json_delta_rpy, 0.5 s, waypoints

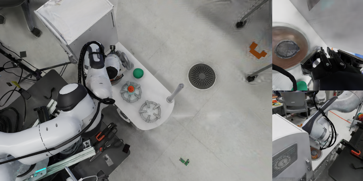R 651 252 65, 38 51 -77, 55 55 64, 23. Camera 391 -257 1376, 15 17 -97, 75 -66 0

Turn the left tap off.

{"arm": {"position": {"x": 2.4, "y": 8.2, "z": 1.5}, "rotation": {"roll": 1.0, "pitch": 1.4, "yaw": -1.4}, "grip": 0.27}}
